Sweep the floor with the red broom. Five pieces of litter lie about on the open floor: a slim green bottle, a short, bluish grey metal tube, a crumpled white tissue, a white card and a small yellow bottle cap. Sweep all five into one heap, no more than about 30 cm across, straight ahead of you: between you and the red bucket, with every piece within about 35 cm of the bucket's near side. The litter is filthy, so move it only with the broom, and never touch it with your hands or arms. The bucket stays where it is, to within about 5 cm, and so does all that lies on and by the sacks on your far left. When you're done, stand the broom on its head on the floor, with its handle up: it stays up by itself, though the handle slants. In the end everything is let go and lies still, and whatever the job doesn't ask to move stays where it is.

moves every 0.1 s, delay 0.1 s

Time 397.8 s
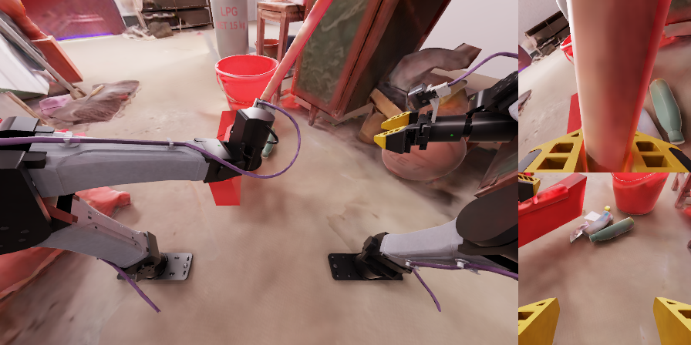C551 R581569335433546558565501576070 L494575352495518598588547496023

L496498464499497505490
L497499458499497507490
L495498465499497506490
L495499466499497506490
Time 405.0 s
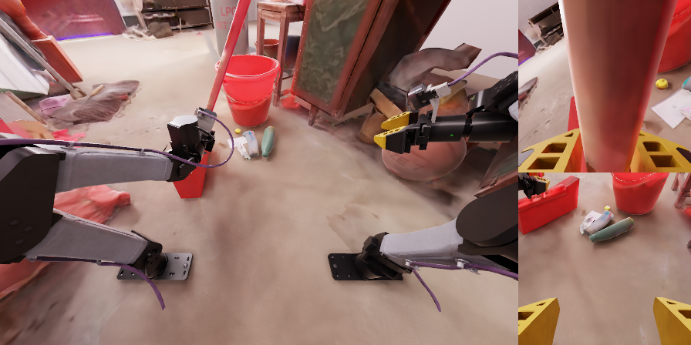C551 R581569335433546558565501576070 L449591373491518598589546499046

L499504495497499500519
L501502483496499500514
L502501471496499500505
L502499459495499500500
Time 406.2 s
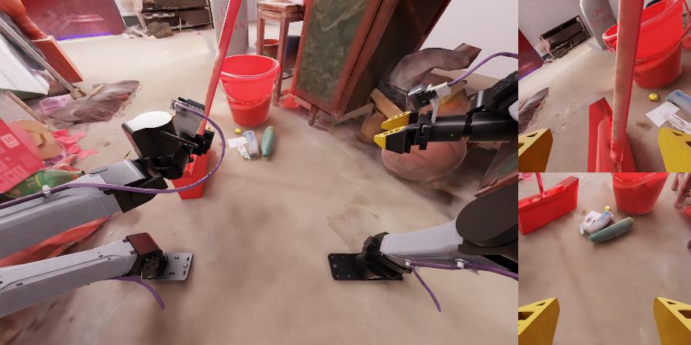C551 R581569335433546558565501576070 L452567345494510599590543501079

L495506480488495505500
L494516489489496506500
L494520495490497506500
L497517496491498504500
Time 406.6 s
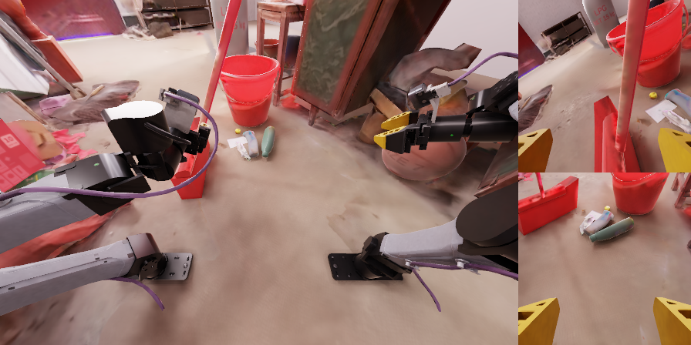C551 R581569335433546558565501576070 L452563340492513599590544502079

L498515496492499503500
L499513496493499503500
L499511497494499503500
L500509498495500502500
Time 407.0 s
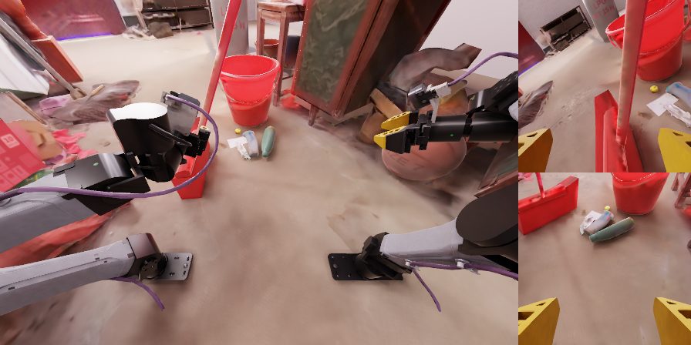C551 R581569335433546558565501576070 L451565339491516598589545501079

L500508499496500503500
L500507499497500503500
L501506500498500502500
L501503500
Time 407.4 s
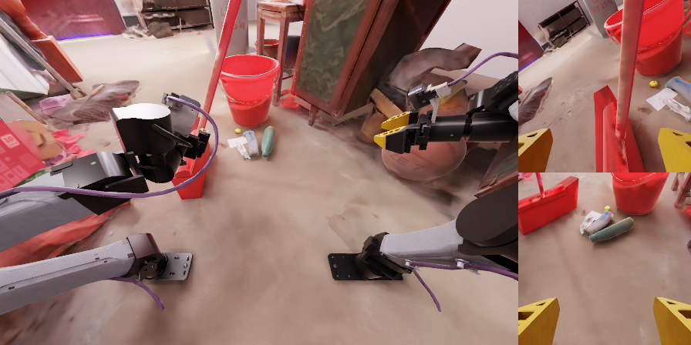C551 R581569335433546558565501576070 L451566339490519598589546500079

hold
hold
hold
hold
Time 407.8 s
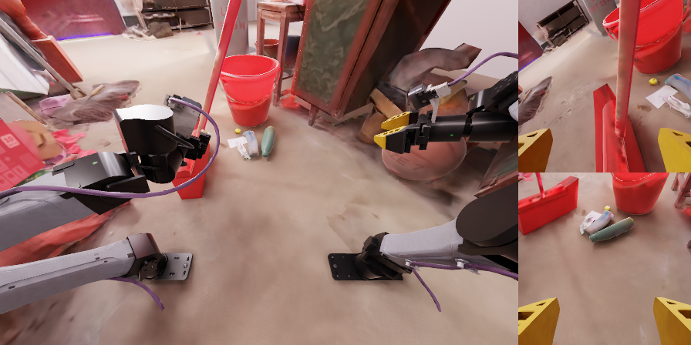C551 R581569335433546558565501576070 L451567339490520598588547500079

hold
hold
hold
hold
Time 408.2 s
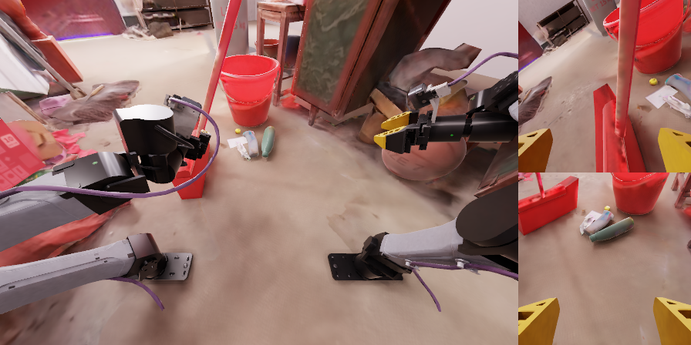C551 R581569335433546558565501576070 L451567339490520598588547500079

hold
hold
hold
hold
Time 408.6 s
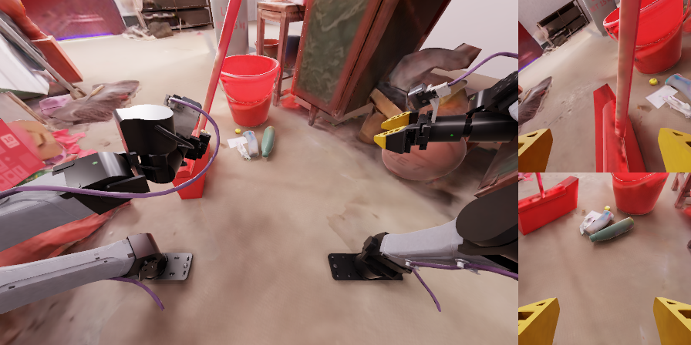C551 R581569335433546558565501576070 L451567339490520598588547500079

hold
hold
hold
hold
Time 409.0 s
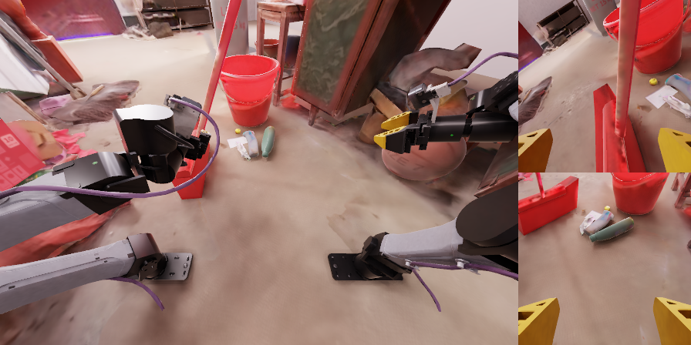C551 R581569335433546558565501576070 L451567339490520598588547500079

done
